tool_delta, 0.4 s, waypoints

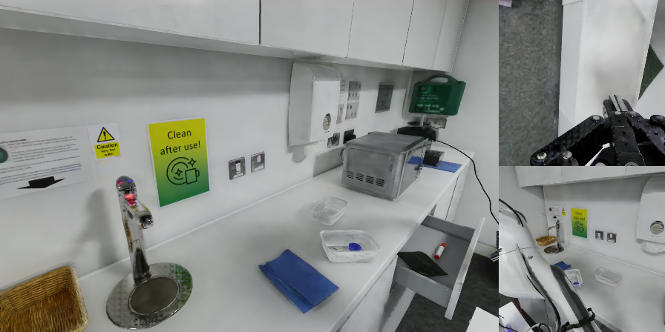R 866 578 700, -34 88 33, -65 -48 59, 0. Camera 539, 0 32 95, 100 0 0

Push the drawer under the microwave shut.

R495500561481495510500
